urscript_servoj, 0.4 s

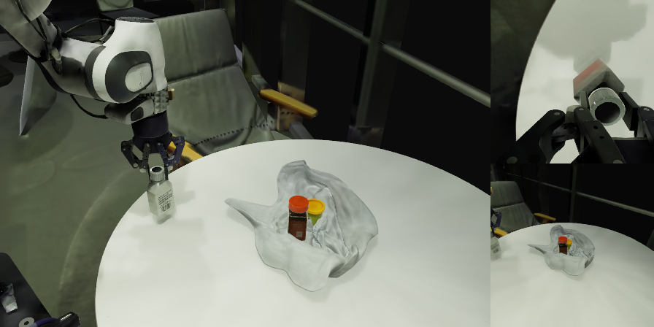R joints 53 29 -22 -115 16 141 144, 514 325 130, 1 1 -100, 85 -52 0, 32. Camera 134 -377 648, 58 62 -53, 73 -68 0
servoj([0.9325, 0.5097, -0.3802, -2.0030, 0.2713, 2.4677, 2.5063])
rq_move(157)

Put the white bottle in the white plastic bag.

servoj([0.8282, 0.3446, -0.4917, -1.9702, 0.1836, 2.2699, 2.3436])
rq_move(255)
